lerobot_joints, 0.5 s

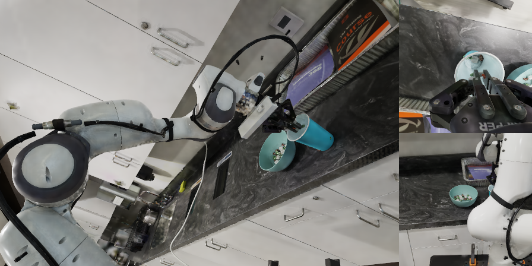R joints -13 24 6 -119 -3 144 -22, 586 -71 125, 0 1 -100, -26 97 1, 14. Camera 73 -539 541, 57 80 -21, 24 -40 -88
{"j1.pos": -12.7, "j2.pos": 24.1, "j3.pos": 5.6, "j4.pos": -119.1, "j5.pos": -2.5, "j6.pos": 143.5, "j7.pos": -22.1, "grip.pos": 16}

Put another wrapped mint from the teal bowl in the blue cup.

{"j1.pos": -12.2, "j2.pos": 28.0, "j3.pos": 5.0, "j4.pos": -118.3, "j5.pos": -3.5, "j6.pos": 146.7, "j7.pos": -21.4, "grip.pos": 4}
